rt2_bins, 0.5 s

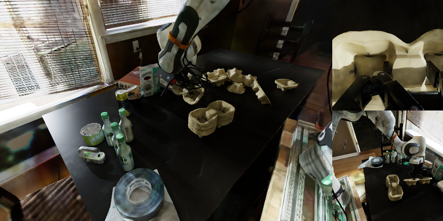R 575 -171 115, -15 -35 -93, 92 -40 0, 56. Camera 199 506 540, 50 -64 -58, -80 -59 -4

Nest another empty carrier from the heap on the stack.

0 128 128 129 129 129 129 208
